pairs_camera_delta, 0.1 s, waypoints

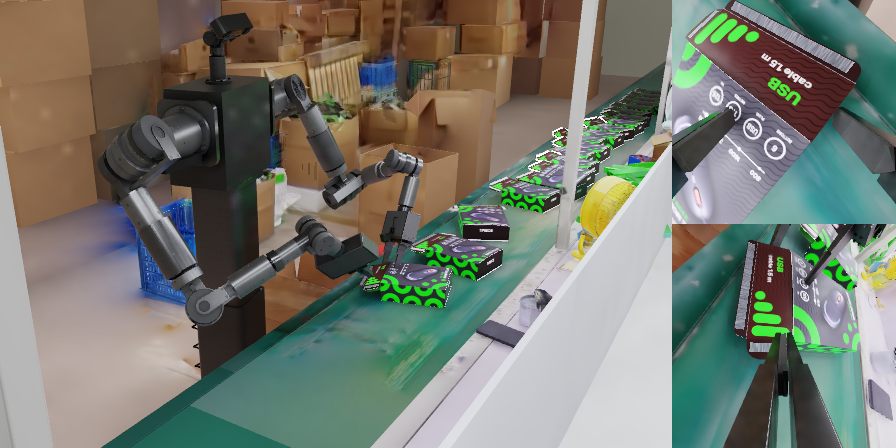R 91 137 1963, 55 44 72, 83 -41 -39, 0. L 163 117 2100, -25 96 -7, -34 -2 94, 80. Camera 888, 0 -94 -34

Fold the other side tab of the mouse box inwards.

R: position x=-5 y=+15 z=-1 rotation rx=-0.5 ry=-0.6 rz=+0.1 | L: position x=+0 y=+0 z=+0 rotation rx=-0.4 ry=-0.3 rz=+0.2 grip=-1
